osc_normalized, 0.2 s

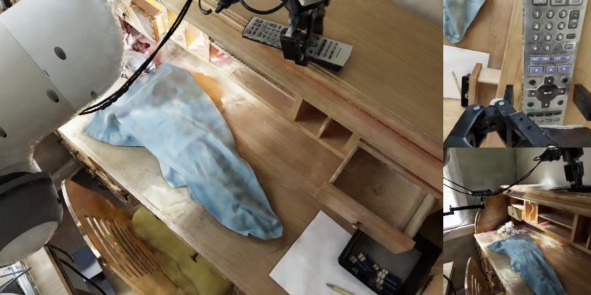R 764 -16 441, 18 -20 -96, 90 43 7, 65. Camera 379 -276 972, 25 34 -91, 80 -60 0

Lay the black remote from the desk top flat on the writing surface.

[0.002, 0.002, -0.001, 0.000, 0.000, 0.000, 0.44]
